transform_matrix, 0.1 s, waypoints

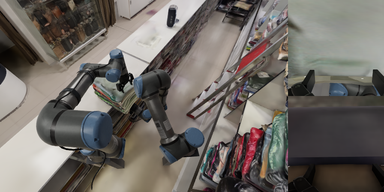R 443 166 294, 58 76 30, -80 60 1, 88. L 394 90 503, -9 -10 -99, 73 -68 0, 87. Camera -197 1 1326, 53 -3 -85, -7 -100 0
right matrix: 0.174 -0.799 0.576 0.443 0.247 0.601 0.760 0.166 -0.953 0.010 0.302 0.294; gripper: 0.088
left matrix: 0.675 0.732 -0.093 0.394 0.724 -0.682 -0.102 0.090 -0.138 0.001 -0.990 0.503; gripper: 0.087

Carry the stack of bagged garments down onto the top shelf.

right matrix: 0.188 -0.803 0.565 0.443 0.248 0.596 0.764 0.166 -0.950 -0.004 0.311 0.310
left matrix: 0.670 0.736 -0.094 0.393 0.728 -0.677 -0.110 0.089 -0.145 0.005 -0.989 0.510; gripper: 0.088
